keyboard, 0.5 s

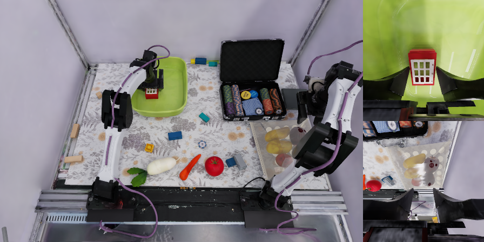R 467 751 443, -1 98 19, 100 1 -1, 59. L -173 920 745, -1 89 46, 100 0 2, 80. Camera 950, -2 86 51, 100 2 0

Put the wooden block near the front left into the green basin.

L> a6 r42 s14 k1
